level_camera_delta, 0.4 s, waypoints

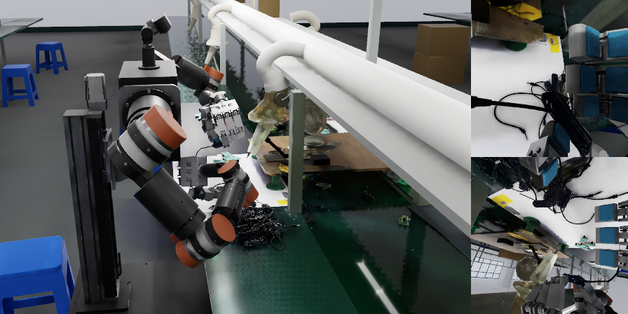R -77 728 1717, 76 30 58, 53 24 -81, 75, tips -100 -54 143, -121 -143 145, -96 -162 142, -68 -179 139. L -48 639 1884, 20 98 -4, 60 -16 -78, 5, tips -99 72 132, -89 99 125, -52 94 101, -26 107 90. Camera 838, 0 34 94, 100 0 0

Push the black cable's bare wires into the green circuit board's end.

R495500501499492491503t500499500i500500500m500500500r500500500 L509483482499498498498t500500500i500501500m500500499r500500499
